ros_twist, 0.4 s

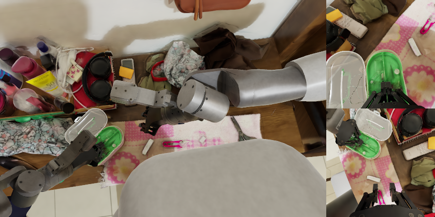R 259 88 220, 10 48 -87, 95 -32 -7, 23. L 225 236 78, 41 -54 -73, -79 -61 1, 1. Camera 118 54 896, 24 -3 -97, -12 -99 0

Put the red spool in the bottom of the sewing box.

right_twist: {linear: {x: 0.000, y: 0.000, z: 0.000}, angular: {x: 0.00, y: 0.00, z: 0.00}}
right_gripper: {position: 0.022}
left_twist: {linear: {x: 0.000, y: 0.001, z: 0.000}, angular: {x: 0.00, y: 0.00, z: 0.00}}
left_gripper: {position: 0.000}
